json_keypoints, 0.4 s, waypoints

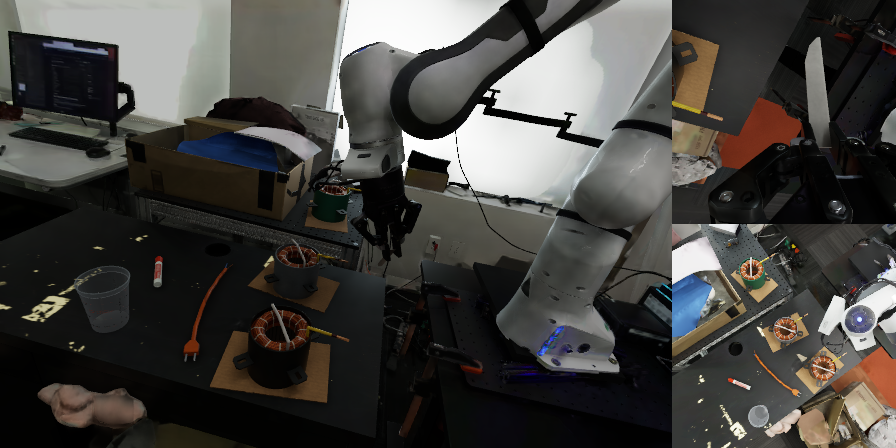R 329 30 271, -34 -1 -94, -84 -45 31, 19. Camera 406 577 572, 6 -90 -44, -98 -14 16
{"arm": {"points": [370.0, 30.9, 383.4, 345.1, 39.1, 264.6, 312.5, 21.4, 276.7]}}

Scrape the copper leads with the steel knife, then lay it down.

{"arm": {"points": [345.8, 0.6, 358.9, 330.2, -17.4, 240.8, 311.9, -23.5, 245.9]}}
